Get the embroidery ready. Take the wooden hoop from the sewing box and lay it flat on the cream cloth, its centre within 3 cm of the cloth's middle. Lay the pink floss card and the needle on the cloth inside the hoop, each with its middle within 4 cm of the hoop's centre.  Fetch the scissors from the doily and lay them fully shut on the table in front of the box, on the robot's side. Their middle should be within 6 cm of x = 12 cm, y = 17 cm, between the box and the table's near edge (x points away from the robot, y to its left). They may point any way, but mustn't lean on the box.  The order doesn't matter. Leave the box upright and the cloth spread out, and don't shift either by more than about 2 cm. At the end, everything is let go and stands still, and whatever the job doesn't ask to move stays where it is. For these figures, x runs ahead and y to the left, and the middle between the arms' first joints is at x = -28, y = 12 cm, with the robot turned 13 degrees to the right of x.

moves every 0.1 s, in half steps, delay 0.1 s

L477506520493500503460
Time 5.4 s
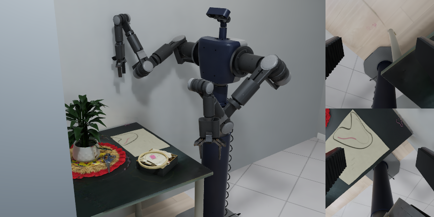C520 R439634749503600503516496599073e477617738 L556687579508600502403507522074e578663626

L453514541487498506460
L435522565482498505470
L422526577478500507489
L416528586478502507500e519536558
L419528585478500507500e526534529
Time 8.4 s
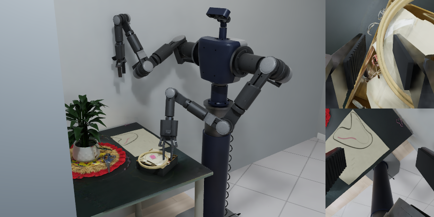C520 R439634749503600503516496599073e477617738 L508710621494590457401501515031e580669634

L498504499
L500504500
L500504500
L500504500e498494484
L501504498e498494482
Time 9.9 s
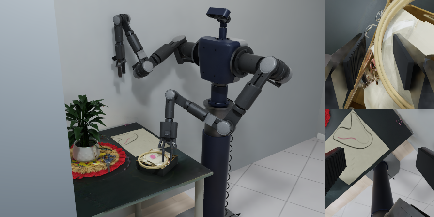C520 R439634749503600503516496599073e477617738 L507712621494590456401501515031e580669630

L500504500e498496492
L500500500
L500500500
hold
hold
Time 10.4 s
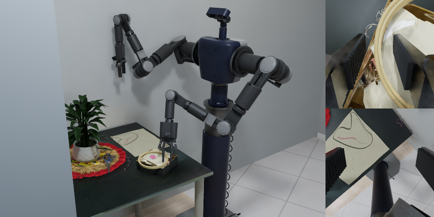C520 R439634749503600503516496599073e477617738 L507712621494590456401500515031e580668629

L500496500
L500490500
L499492502500500500469
L499496502500500500469
L500498500500500500481
L499498502502500501491
L499500502502500501491
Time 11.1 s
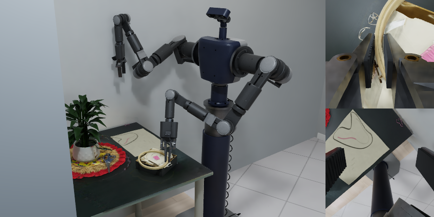C520 R439634749503600503516496599073e477617738 L508712621494590456401501515010e580668629

L500500500500500500491
hold
hold
hold
L496474507501506498491
L490448515504512498491
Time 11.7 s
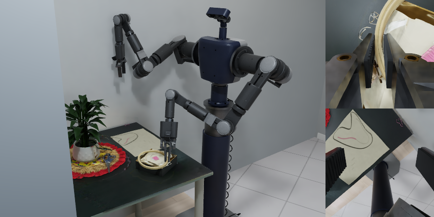C520 R439634749503600503516496599073e477617738 L508710621494590457401502517010e579667629

L473460533508528496491
L464484546511540495491
L465494549511542495491
L464498550511546495491
L464498550508546498491
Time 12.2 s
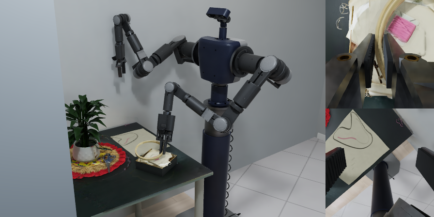C520 R439634749503600503516496599073e477617738 L499705634486594470414503551010e575663628

L465496549507544500491
L465498549507544500491
L465500549506546502491
L464502550503546502491
L463504552503544502491
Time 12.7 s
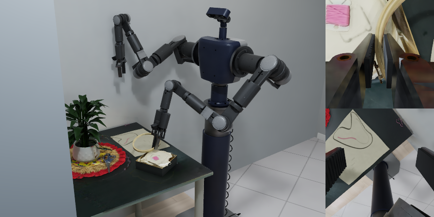C520 R439634749503600503516496599073e477617738 L489705648475596485446498584010e573660626

L460506555504544505491
L457508558503546507491e497502512
L456514562500546507491e498506521
L454518573501544510491
L451524576499544512491
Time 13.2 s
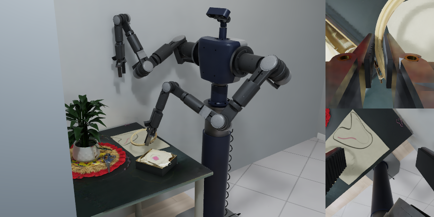C520 R439634749503600503516496599073e477617738 L478707663466594499483495598010e572659627

L448526578499544512491
L448530581498544513491e494506542
L444530583497542515491e494510552
L455538581498536513491
L460538567497532512491
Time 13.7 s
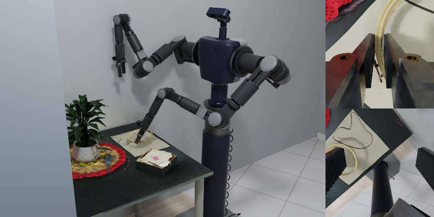C520 R439634749503600503516496599073e477617738 L462716687455588515529498596010e570660635

L479540534498516506491
L496538509e512522532
L501522503e511520527
L504508508
hold
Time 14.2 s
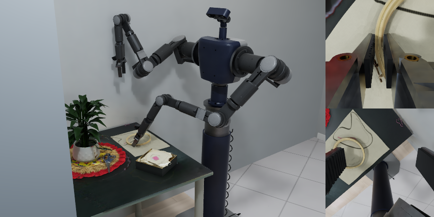C520 R439634749503600503516496599073e477617738 L459723691454587518536500593010e570662640

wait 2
L500502500
L500504500
L500506500
L500506500
L500504500
L500500500
L500500500
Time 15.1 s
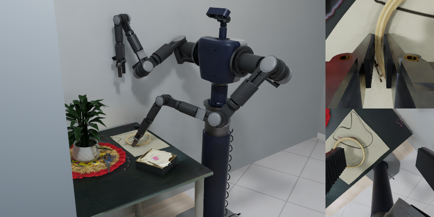C520 R439634749503600503516496599073e477617738 L459724692454587518536500593010e570662640

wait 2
L500496500
L500490500
L500494500500500500517
L500498500500500500517
L500500500500500500515
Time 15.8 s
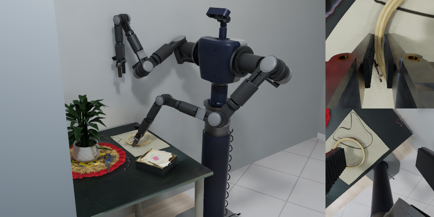C520 R439634749503600503516496599073e477617738 L459723691454587518536500593016e570662640

L500500500500500500505
hold
hold
hold
L502470494500496500530
L506442487500494500530
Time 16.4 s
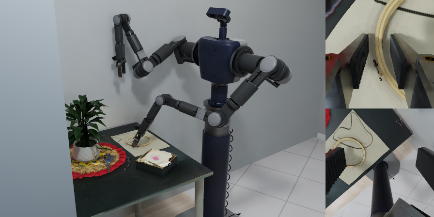C520 R439634749503600503516496599073e477617738 L460721691455587517535500594035e571662640

L523438455499478497519e507506493
L540444423500464493500e514514490
L547452416500460493500
L547454409498456496500
L550464408498458499500
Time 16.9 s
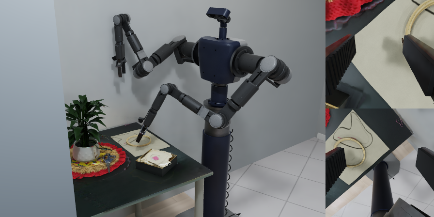C520 R439634749503600503516496599073e477617738 L469705672456590501503500600053e573664637

L552476405500458500500
L554488401500458500500
L556496403499460502500e532522466
L557504401498460503500e539526464
L555510397495462504500
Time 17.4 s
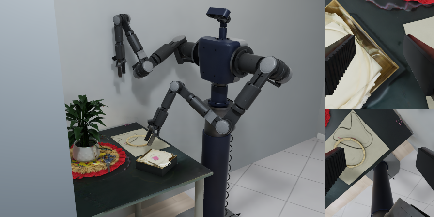C520 R439634749503600503516496599073e477617738 L484701645457589483463501593053e581670631

L551520406497466505500
L546528413498468506500
L524538446499482502500
L503546481
L500528493
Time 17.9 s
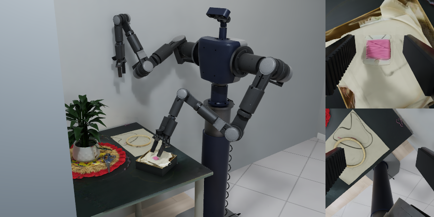C520 R439634749503600503516496599073e477617738 L491708629459587472445500583053e590675626

L502510497
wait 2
L500502500
L500504500
L499506497
L499506497500502500500
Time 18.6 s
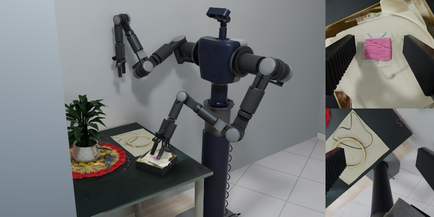C520 R439634749503600503516496599073e477617738 L491710628459587472445500583053e591676626

L501506498
L501506498
L500506500
L500504500
L501504498
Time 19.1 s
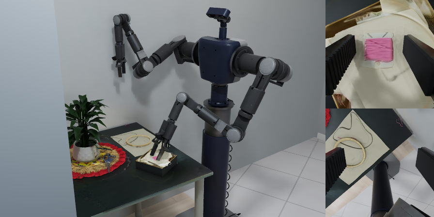C520 R439634749503600503516496599073e477617738 L491711628459587472445500584053e592676625

L501504498
L500506500
L502508501
L500500500
L500500500
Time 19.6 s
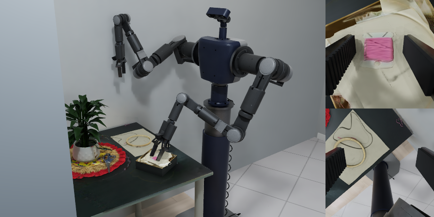C520 R439634749503600503516496599073e477617738 L491712628458587472445500584053e592677625

hold
L502500501
L502498501
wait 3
L500494500500500500495
L500490500500500500495
L500492500500500500491
L500496500500500500491
L500498500500500500491
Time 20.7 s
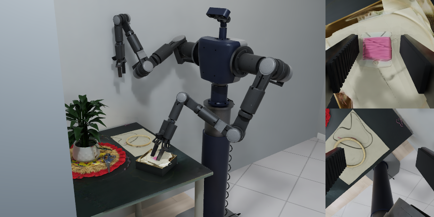C520 R439634749503600503516496599073e477617738 L491711628459587472445501583042e592676625

L500498500500500500491
L499500502500500500491
L500500500500500500491
L495474511501508498495
L493450522501514496495
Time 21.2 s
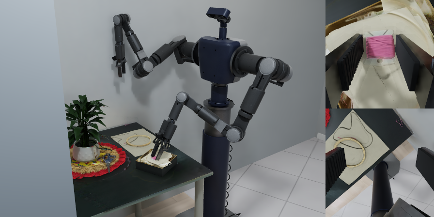C520 R439634749503600503516496599073e477617738 L491710628459587473446501584037e591676625

L479462549501526496495
L471486575503540492505
L475496580503546492500
L474494579502546494500
L473498580503544495500
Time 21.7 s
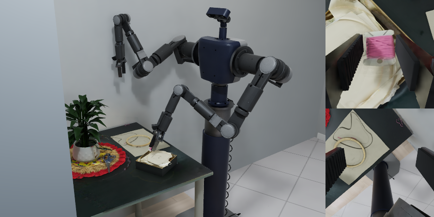C520 R439634749503600503516496599073e477617738 L486705645459591489477502597037e584670625

L471500582504544498500
L471506586503544499500
L469510593502546501500
L468518599503544502500
L468524601502542504500
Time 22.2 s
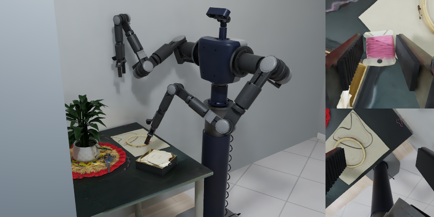C520 R439634749503600503516496599073e477617738 L479707669460591510522499598037e577665627

L470530603501540506500
L468534601504536505500e485498548
L469538600503532507500e486500553
L471536604504532508500
L483538573502524504500
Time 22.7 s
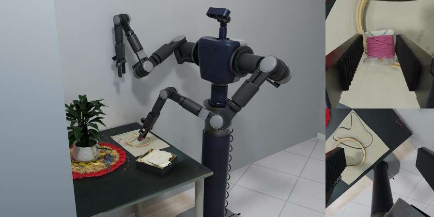C520 R439634749503600503516496599073e477617738 L469716699461587529558500581037e572663637

L489538541501512503500
L497532519
L501528506e509514518
L502516501e509510516
L504506505
